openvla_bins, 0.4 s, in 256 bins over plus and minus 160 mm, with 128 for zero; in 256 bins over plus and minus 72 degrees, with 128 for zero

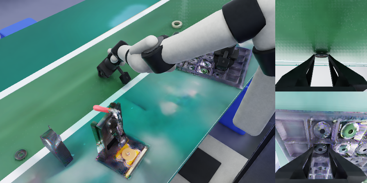R 395 -116 1128, -1 68 73, -91 -30 28, 44. L -159 -88 1104, -49 35 80, -51 63 -58, 39. Camera 762, 0 -68 -73

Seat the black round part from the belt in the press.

127 105 103 128 128 128 123 141 113 100 129 128 129 79
